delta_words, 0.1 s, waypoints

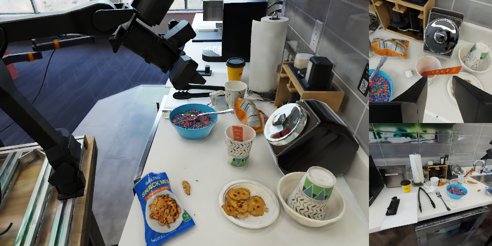R 24 249 551, 76 63 17, 27 -7 -96, 27. Camera 556, -2 56 83, 100 4 0

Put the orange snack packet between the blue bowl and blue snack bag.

R right 50 down 50 away 90 tipnear 25 ccw 31 tipright 7 open 4
